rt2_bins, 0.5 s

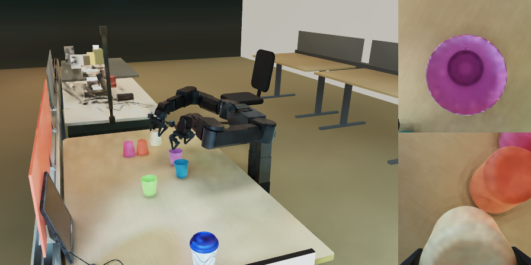R 565 -285 118, 42 27 -87, 53 -85 -1, 62. L 495 -30 130, 17 -31 -94, -86 -51 1, 98. Base. Camera 1051 1738 878, -33 -88 -34, -93 36 0

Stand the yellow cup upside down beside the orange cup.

0 126 128 126 127 126 129 109 127 125 125 130 124 125 0 128 128 128
